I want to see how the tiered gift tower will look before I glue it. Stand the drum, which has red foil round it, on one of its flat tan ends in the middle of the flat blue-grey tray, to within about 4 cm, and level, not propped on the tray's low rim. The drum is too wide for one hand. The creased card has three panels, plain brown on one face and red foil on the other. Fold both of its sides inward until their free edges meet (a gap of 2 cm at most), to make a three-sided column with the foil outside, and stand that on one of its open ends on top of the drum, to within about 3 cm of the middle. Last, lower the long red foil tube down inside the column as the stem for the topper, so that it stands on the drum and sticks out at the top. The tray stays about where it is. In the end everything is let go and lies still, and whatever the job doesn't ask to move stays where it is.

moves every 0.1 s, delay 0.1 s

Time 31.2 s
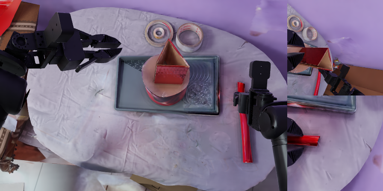C576 R580796324501591540600500497019e587713223 L488721333584550523526500404011e404708244

hold
R500486499504498502490
R499472499508496504490
R500452500513495506490
R495440501516493508490
R492435502518493508490
R488436503519493508490
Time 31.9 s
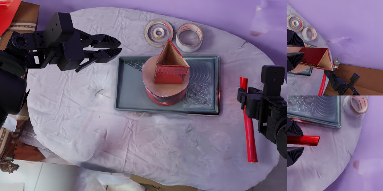C576 R577773323486580559599511508019e595711210 L488721333584550523526500404011e404708244

R484437503519492508490
R484438503518492508490
R483438503518492508490
R484437504519493508490
R484438503519493509490e499499482
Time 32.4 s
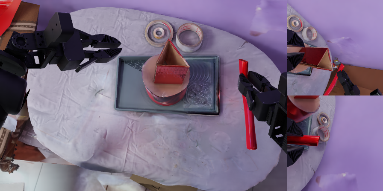C576 R569744325468556577595519526019e600708197 L488721333584550523526500404011e404708244

R483438503518492509490e497501486
R484438503518492509490
R484437504519493508490
R483438503519493508490
R483437503519492509490
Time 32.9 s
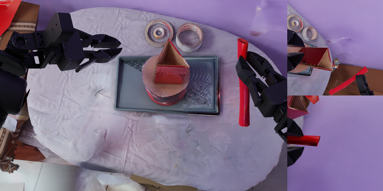C576 R559713327451522584587521545019e599708192 L488721333584550523526500404011e404708244

R481438504519492509490
R478439505519493509490
R469446506520492510490
R462452507521491511490
R454460508521491511490
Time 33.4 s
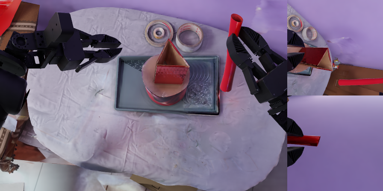C576 R546682329438483577575514564019e592713198 L488721333584550523526500404011e404708244

R451465509520491510490
R452480507513494507490
R456491505507497503490
R466498502503498501490
R476500501e501499508
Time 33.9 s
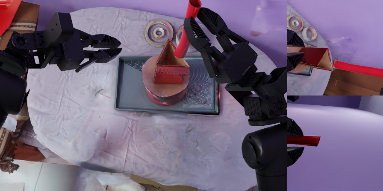C576 R522670332434458562566505575019e578719211 L488721333584550523526500404011e404708244

R489501501e507497504
R496502501
hold
hold
hold
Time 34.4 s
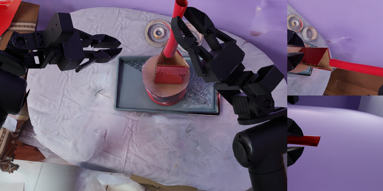C576 R519671332434458562566505575019e578719213 L488721333584550523526500404011e404708244

hold
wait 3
R500503499
R501507499
R502514499
R502519499e507498496
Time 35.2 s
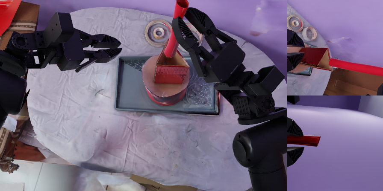C576 R519672332434458561566505575019e578719213 L488721333584550523526500404011e404708244

R500522500e507498497
R499525501
R498532500
R498540500
R498546501
